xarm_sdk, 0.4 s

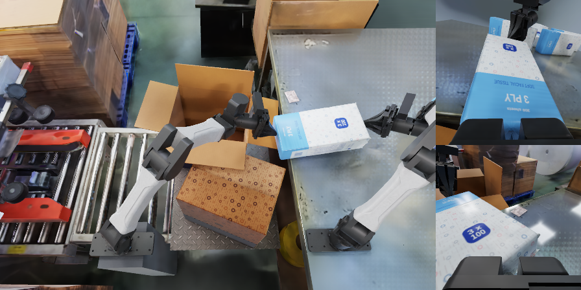R 392 -505 415, 55 76 -35, 82 -57 4, 0. L 375 -176 382, -5 -98 -21, -98 0 21, 0. Camera -122 46 1212, 48 -1 -88, -2 -100 0
right.set_servo_cartesian([391.7, -504.8, 415.2, 172.9, -69.5, 61.6])
right.set_gripper_position(0)
left.set_servo_cartesian([375.3, -176.4, 382.1, 135.3, -72.5, -46.7])
left.set_gripper_position(0)

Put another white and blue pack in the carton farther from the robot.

right.set_servo_cartesian([392.2, -503.3, 415.7, 172.8, -69.5, 61.7])
left.set_servo_cartesian([374.4, -176.7, 383.8, 135.4, -72.4, -46.7])
